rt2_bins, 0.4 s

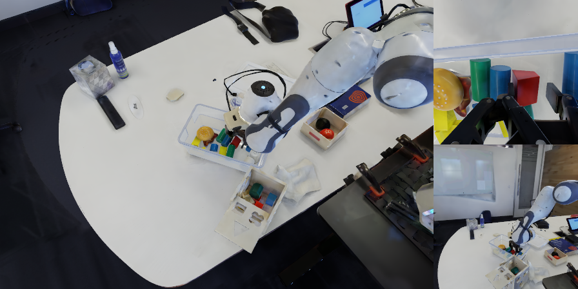R 586 300 30, 16 9 -98, -85 -48 -19, 47. Camera 122 690 968, 45 -28 -85, -55 -84 -1

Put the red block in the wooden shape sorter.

0 128 128 129 128 128 129 247
